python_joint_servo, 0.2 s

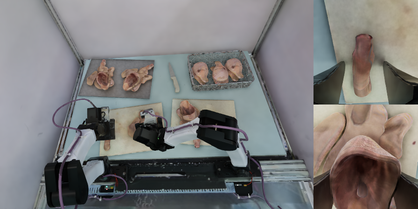R joints 76 116 65 -2 45 46, 213 101 28, 79 24 -56, 26 -96 -4, 76. L joints 3 58 23 -31 0 2, 187 316 25, 43 1 -90, 2 -100 0, 58. Camera -200 16 931, 53 4 -85, -2 -100 -6
right.servo_j([1.322, 2.030, 1.135, -0.038, 0.781, 0.795])
right.gripper.move(0.076)
left.servo_j([0.059, 1.015, 0.404, -0.535, -0.003, 0.043])
left.gripper.move(0.058)

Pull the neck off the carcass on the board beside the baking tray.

right.servo_j([1.322, 2.046, 1.125, -0.090, 0.741, 0.803])
right.gripper.move(0.054)
left.servo_j([0.056, 1.015, 0.408, -0.551, -0.007, 0.039])
